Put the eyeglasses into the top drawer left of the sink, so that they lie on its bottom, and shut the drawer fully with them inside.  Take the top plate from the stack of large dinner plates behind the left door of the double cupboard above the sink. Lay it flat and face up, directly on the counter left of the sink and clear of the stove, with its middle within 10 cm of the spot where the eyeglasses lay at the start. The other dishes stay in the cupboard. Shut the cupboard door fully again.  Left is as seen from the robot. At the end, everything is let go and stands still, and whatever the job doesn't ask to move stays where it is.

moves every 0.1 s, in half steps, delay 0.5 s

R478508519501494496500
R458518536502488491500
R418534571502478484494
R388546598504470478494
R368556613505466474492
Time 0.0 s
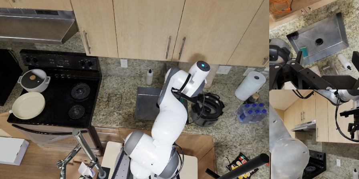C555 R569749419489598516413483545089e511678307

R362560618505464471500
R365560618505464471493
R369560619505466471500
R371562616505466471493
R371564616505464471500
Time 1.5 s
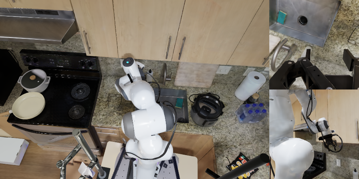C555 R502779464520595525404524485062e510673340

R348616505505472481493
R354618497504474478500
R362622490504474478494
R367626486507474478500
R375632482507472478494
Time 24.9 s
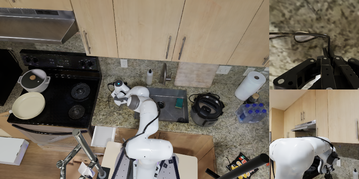C555 R465901511502598519600499494005e510770415

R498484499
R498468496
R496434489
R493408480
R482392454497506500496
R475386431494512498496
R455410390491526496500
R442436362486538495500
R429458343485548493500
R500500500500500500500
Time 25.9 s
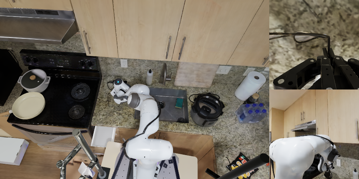C555 R464893512502598519600500493003e511763416

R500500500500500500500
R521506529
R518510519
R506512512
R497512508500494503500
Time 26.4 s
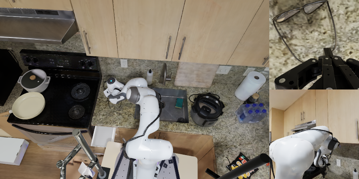C555 R452880495505599513597498474001e510745416

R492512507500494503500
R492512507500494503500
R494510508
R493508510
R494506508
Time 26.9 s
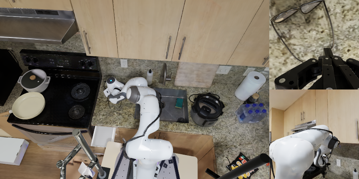C555 R455879496506599513596498472001e510743416

R495502506
R496500505
R499500502
hold
hold
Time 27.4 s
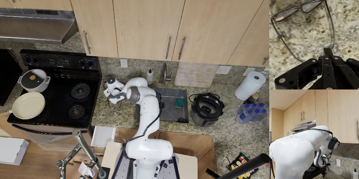C555 R454880497505599512597498474001e510744416

hold
hold
hold
hold
R509502512503492500514
